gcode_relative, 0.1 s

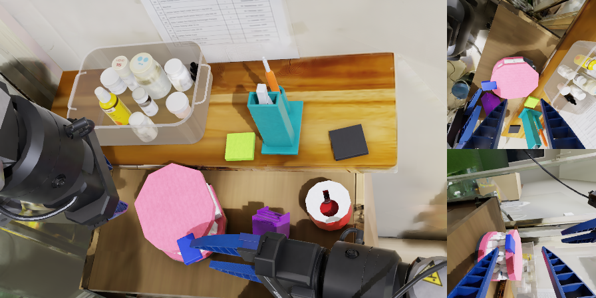R 316 39 64, 11 99 -9, 12 8 99, 65. L 368 140 169, 22 5 -97, 83 51 22, 50. Camera 151 -195 717, 42 31 -85, 14 -95 -28

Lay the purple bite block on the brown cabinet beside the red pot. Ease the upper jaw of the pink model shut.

T1 G91 G1 X-0.4 Y-1.7 Z0.1 A0.0 B0.0 C0.0 S65.3
T2 G91 G1 X0.0 Y0.0 Z0.0 A0.0 B0.0 C0.0 S51.1
